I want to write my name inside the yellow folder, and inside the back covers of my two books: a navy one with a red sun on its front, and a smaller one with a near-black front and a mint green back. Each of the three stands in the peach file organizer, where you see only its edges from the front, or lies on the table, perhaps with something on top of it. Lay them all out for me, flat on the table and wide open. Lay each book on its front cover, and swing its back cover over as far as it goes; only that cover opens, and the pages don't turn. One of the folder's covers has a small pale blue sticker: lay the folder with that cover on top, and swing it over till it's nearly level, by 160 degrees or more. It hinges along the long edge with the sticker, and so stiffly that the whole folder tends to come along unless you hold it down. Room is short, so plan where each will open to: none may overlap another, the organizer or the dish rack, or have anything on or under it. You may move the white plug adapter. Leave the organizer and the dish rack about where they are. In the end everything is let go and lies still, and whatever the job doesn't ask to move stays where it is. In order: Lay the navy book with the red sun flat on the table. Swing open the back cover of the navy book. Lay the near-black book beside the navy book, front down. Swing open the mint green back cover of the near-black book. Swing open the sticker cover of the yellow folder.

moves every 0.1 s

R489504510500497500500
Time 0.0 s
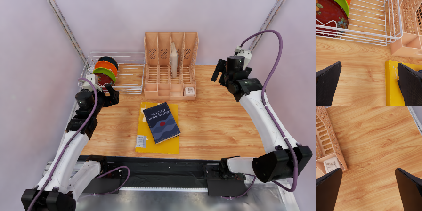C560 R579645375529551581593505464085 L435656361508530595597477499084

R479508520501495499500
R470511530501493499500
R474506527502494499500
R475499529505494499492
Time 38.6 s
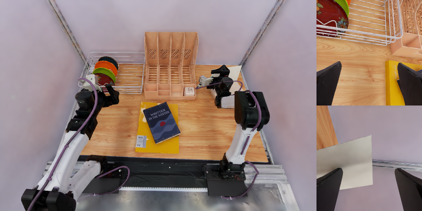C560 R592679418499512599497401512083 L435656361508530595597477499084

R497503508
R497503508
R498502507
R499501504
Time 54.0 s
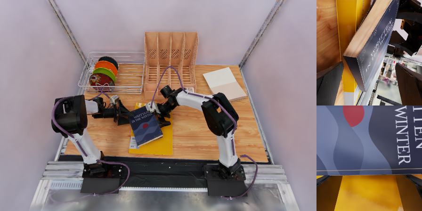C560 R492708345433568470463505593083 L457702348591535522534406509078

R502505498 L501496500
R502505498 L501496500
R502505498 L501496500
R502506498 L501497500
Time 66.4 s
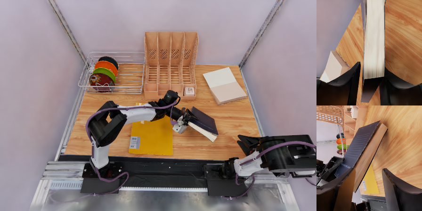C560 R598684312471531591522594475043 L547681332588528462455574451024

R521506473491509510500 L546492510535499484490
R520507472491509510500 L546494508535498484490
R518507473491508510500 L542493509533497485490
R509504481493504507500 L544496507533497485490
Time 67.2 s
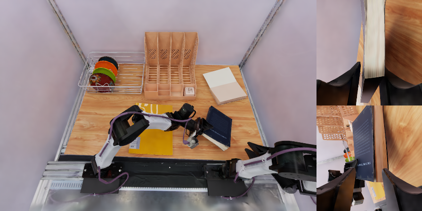C560 R606687304482535592507594466043 L567692326588530464463592487024

R497500496497496501500 L534499505527495487490
R497500496497497501500 L530497507524494488490
R497499498 L523492509520494490490
R497498499 L517492511516493491490
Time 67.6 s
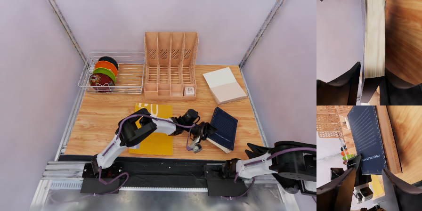C560 R606687303479537591508593464043 L573697324589531467468595500024

R498497500 L513492512513493492490
R499497501 L512494512512493493490
R500498501 L511495512511493493490
L511496511510493494490
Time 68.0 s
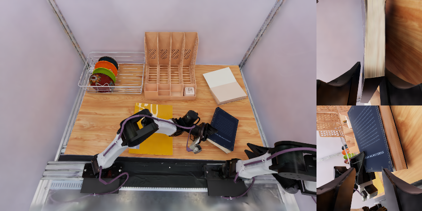C560 R605687303478537590507593464043 L574698324590530467470595504024

L510497511509493494490
L510499511508493495490
L509498511508493496490
L509497510507493496490
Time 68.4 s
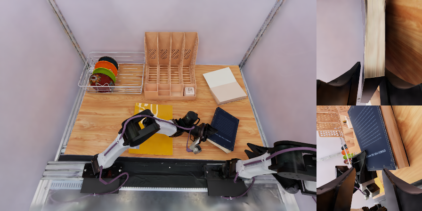C560 R605687303479537590508593463043 L574700324590529467472596506024

L508496510506492497490
L507496510506492497490
L507495510506492497490
L507495510506492497490
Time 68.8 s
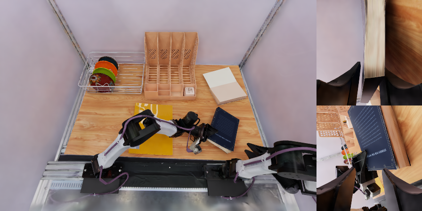C560 R605687303479537590508593463043 L575700324590528468472596506024

L506495510506493498490
L505494510505494498490
L503494511504495498490
L502493511504496498490
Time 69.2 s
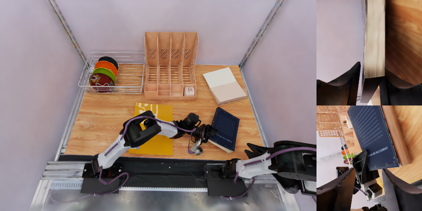C560 R605687303479537590508593463043 L576700324591529471472596507024

L502493509503497498490
L501493507502498498490
L501493504
L501493502
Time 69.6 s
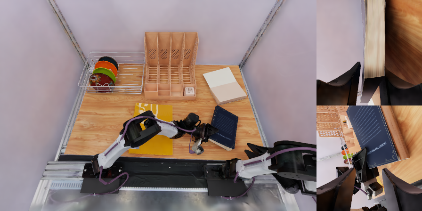C560 R605687303479537590508593464043 L576701326592530475471595508024

L501493501
L501493499
L502493499
L506494499
L511494499
L514497499
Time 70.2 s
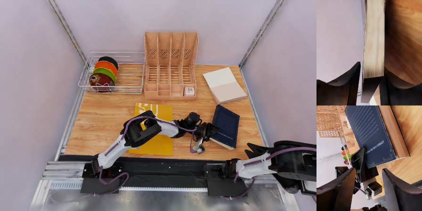C560 R606687303479537590508593464043 L578699327593528475473596509024

L514501499
L510508498
L507512496
L505511494500500506504
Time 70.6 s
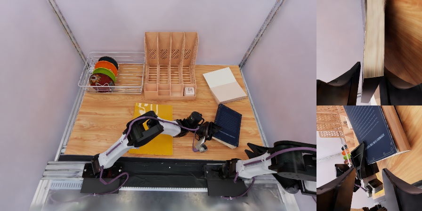C560 R606687303479537590508593464043 L581700328593528476473596509024

L504507494501499510500
L505502493502499514514
L504503492502498517510
L501506491501498520525
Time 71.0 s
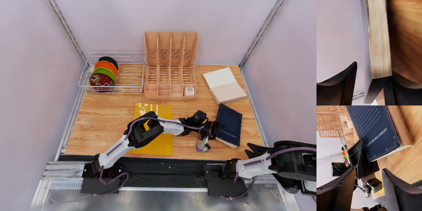C560 R606687303479537590508593464043 L584700329591535478467594511037

L497509491501497522515
L495511491500497523521
L492513492500497523510
L490516492500497523514
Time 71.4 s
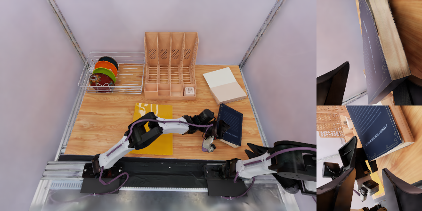C560 R606687303479537590508593464043 L587697329587546481456589513061

L488521492500497524508
L487526492500497525512
L486532491499497526508
L482541490498497526509
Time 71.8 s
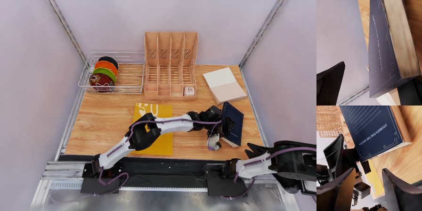C560 R606687303479537590508593464043 L590691330583554486448584516074

L478550489497498526500
L474552490497499524500
L474548489496499521500
L475542489496500517500
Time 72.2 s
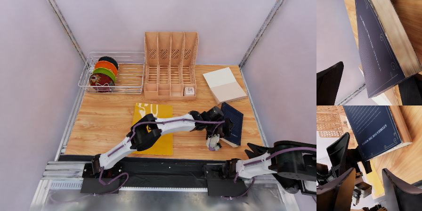C560 R606687303479537590508593464043 L588695330577562488439578516078

L477537489496500515500
L476535489495500514500
L474536490495500514500
L472535491495500514500
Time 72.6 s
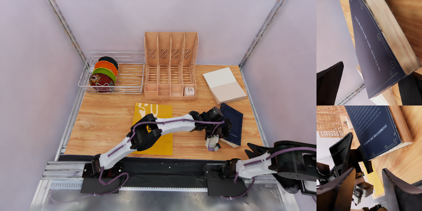C560 R606687303479537590508593464043 L586697330576564488438577516078

L472531492495500513500
L473524494496500512500
L474518494496500510500
L475514494496500509500
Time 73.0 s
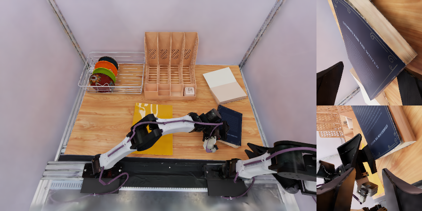C560 R606687303479537590508593464043 L584702329573567487434574515078

L475511495496500509500
L475504497496500507500
L474499498497500506500
L472496499497500506500
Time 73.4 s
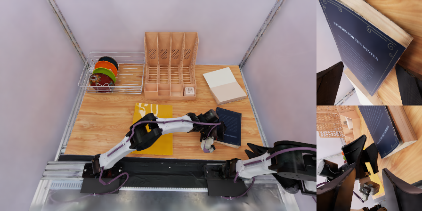C560 R606687303479537590508593464043 L581704330571569487432572514078

L473494498497500505500
L474494497496500504500
L471502495495500506500
L466499495494500506500
